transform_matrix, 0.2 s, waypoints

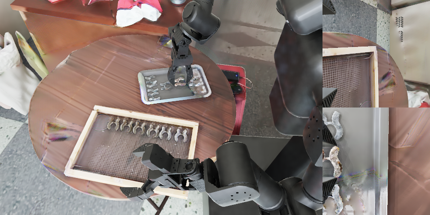R 331 -267 21, 0 0 -100, -96 -27 0, 52. L 480 222 133, 80 -14 -59, -17 -99 2, 108. Camera 347 520 846, 5 -61 -79, -100 -8 0
right matrix: 0.269 -0.963 0.002 0.331 -0.963 -0.269 -0.004 -0.267 0.004 -0.001 -1.000 0.021; gripper: 0.052
left matrix: 0.579 -0.166 0.798 0.480 -0.084 -0.986 -0.144 0.222 0.811 0.016 -0.585 0.133; gripper: 0.108

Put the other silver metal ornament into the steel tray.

right matrix: 0.270 -0.963 0.002 0.330 -0.963 -0.270 -0.002 -0.266 0.003 -0.001 -1.000 0.014; gripper: 0.041
